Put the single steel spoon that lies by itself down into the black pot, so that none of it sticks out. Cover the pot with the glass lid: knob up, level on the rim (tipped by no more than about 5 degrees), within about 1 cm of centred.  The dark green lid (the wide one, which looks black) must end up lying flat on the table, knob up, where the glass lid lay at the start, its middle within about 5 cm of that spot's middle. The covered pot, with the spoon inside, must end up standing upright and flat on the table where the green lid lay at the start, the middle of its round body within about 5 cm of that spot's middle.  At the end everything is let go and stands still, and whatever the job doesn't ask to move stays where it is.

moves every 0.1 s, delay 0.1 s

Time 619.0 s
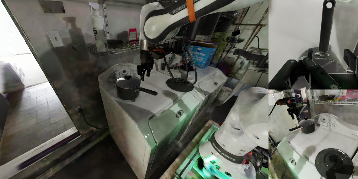C535 R515575385500600501439501421061e605481310

hold
hold
hold
hold
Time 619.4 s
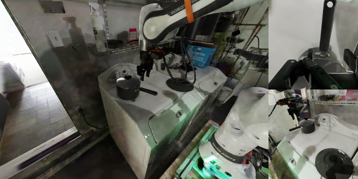C535 R515575386501600500439501421061e604481311

hold
hold
hold
hold
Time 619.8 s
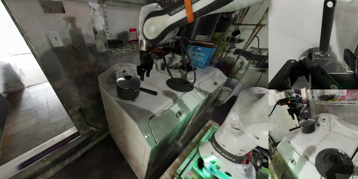C535 R515575386501600500439501421061e604481311

hold
hold
hold
hold
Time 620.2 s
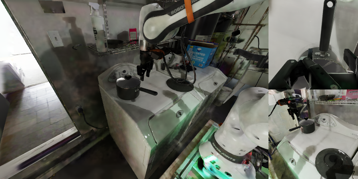C535 R515575386501600500439501421061e604481311

hold
hold
hold
hold
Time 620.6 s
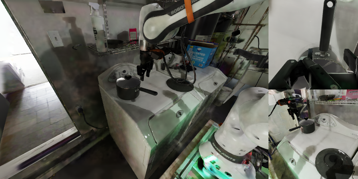C535 R515575386501600500439501421061e604481311

done
